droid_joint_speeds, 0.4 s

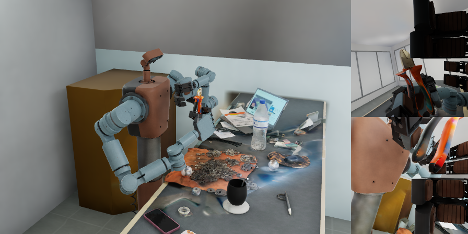R joints 127 -72 43 93 -53 16 -2, 301 -90 270, -86 52 1, -51 -85 15, 38, tips -70 -72 108, -81 -126 117, -54 -128 111, -14 -82 62, 5 -92 52. L joints -146 -103 -70 112 86 90 111, 281 -70 331, 86 -51 3, -50 -84 22, 78, tips -74 66 113, -90 156 115, -66 167 113, -12 82 61, 8 92 54. Torso joints 261. Base. Head -6 49. Camera 763 -1672 850, -32 88 -34, 94 34 0

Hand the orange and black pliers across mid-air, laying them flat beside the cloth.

[0.00, 0.00, 0.00, 0.00, 0.00, 0.00, 0.00, 0.86, 0.000, 0.000, 0.000, 0.000, 0.000, 0.000, 0.000, 0.000, 0.000, 0.000, 0.000, 0.000, 0.000, 0.000, 0.000, 0.03, -0.02, -0.02, 0.06, 0.01, 0.03, -0.04, 0.45, 0.000, 0.000, 0.000, 0.000, 0.000, 0.000, 0.000, 0.000, 0.000, 0.000, 0.000, 0.000, 0.000, 0.000, 0.000, 0.000, 0.000, 0.000, 0.000, 0.00, 0.00]
